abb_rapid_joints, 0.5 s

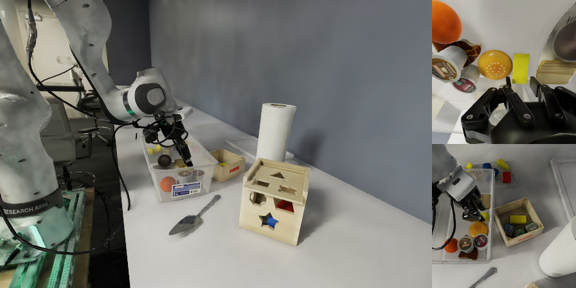R joints -3 -11 9 -161 -37 169 44, 440 58 43, 36 -10 -93, 6 99 -9, 41. Camera 205 -629 374, 43 84 -33, 90 -44 5
MoveAbsJ [-3.4,-11.1,9.1,-161.2,-36.8,168.9,44.2], vmax, fine, tool0;
g_MoveTo 41.2;

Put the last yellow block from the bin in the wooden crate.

MoveAbsJ [-6.0,-7.0,10.5,-158.8,-41.9,170.1,48.3], vmax, fine, tool0;
g_MoveTo 41.6;
